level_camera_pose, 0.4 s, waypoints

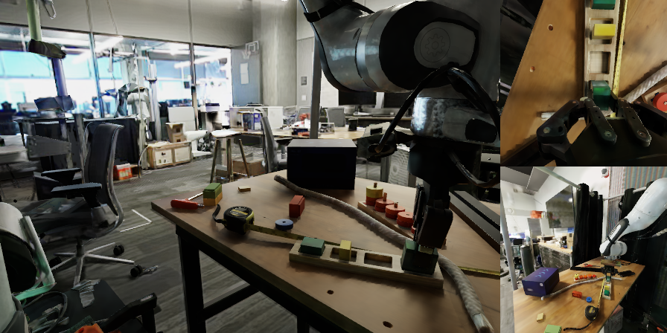R 237 221 402, -10 99 4, 39 0 92, 25. Camera 257, -1 21 98, 100 3 0
R559555351490599504539500592025

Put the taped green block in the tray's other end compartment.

R559556351490599504539500592040
